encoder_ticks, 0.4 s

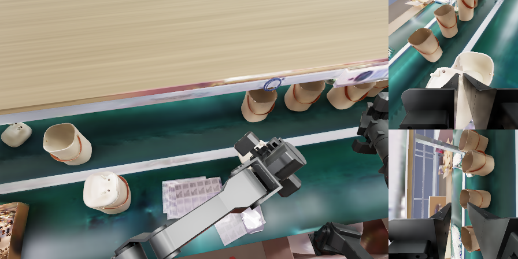R joints -22 54 52 -18 0 80, 314 -440 293, 86 -37 -34, -38 -3 -93, 25. L joints -67 109 99 -33 -16 1, 253 -155 216, 53 -53 -66, -81 -55 -21, 5. Camera 55 101 822, 46 -8 -88, -17 -99 0
1793,2667,2642,1846,2053,2961,25,1290,3287,3173,1669,1862,2061,5

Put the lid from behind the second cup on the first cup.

1793,2667,2642,1846,2053,2961,25,1260,3423,3361,1613,1845,2044,0
